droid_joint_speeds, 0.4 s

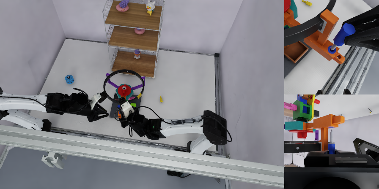R joints 88 79 48 11 39 13, 123 -1 237, 65 70 -28, -73 68 0, 13. L joints -77 62 51 -26 -6 -30, 95 69 218, 28 -74 -62, -77 -55 32, 22. Camera -390 -180 1202, 53 7 -84, 15 -99 1

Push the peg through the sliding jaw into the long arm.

[0.00, 0.04, -0.10, 0.18, 0.02, -0.04, 1.00, 0.00, 0.00, 0.00, 0.00, 0.00, 0.00, 0.77]
